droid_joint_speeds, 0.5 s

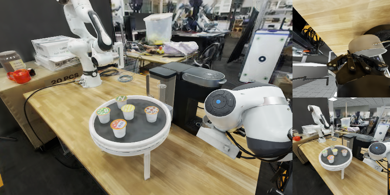R joints 89 42 -58 -144 -10 147 126, 411 27 98, 7 -70 -71, 100 7 4, 6. Camera 261 584 527, 69 -52 -50, -61 -79 -2

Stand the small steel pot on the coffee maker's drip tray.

[-0.07, 0.18, -0.09, -0.08, -0.21, 0.55, -0.20, 1.00]
